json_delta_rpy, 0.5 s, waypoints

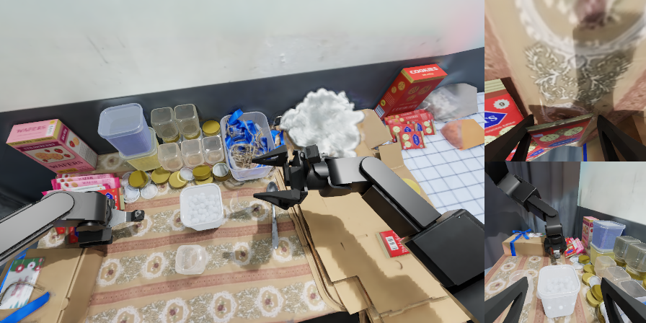R 420 -10 216, -1 100 1, 100 1 1, 78. L 365 414 19, 1 38 -93, -98 -18 -8, 67. Base. Camera 220 24 628, 50 0 -86, -1 -100 0

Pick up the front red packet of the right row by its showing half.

{"right": {"position": {"x": -0.7, "y": 0.5, "z": 0.3}, "grip": 0.80}, "left": {"position": {"x": 2.9, "y": 1.1, "z": -3.2}, "rotation": {"roll": 0.0, "pitch": -0.1, "yaw": -0.1}, "grip": 0.68}}
